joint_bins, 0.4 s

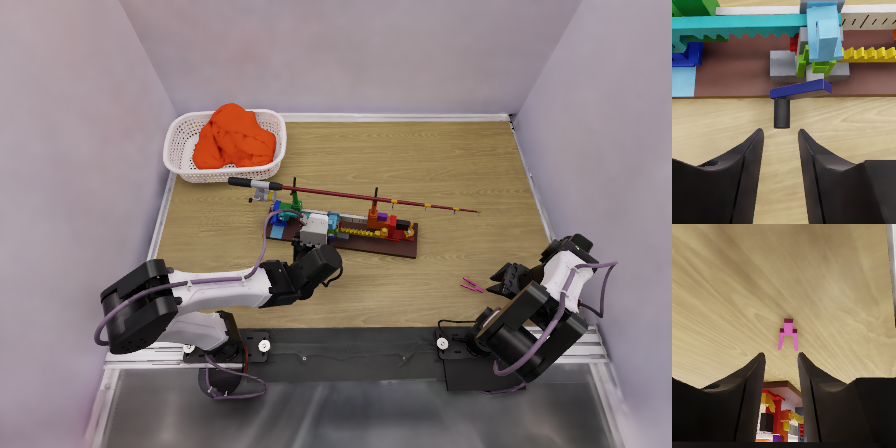R joints -48 62 34 -61 -8 72, 133 -361 54, 12 10 -99, -87 49 -5, 28. L joints -65 72 30 -4 -46 -36, 221 91 86, 86 -14 -50, -17 -99 0, 31. Camera -183 49 938, 49 -1 -87, -1 -100 1

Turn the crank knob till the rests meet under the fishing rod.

129 130 128 129 128 129 84 128 128 128 128 128 128 95
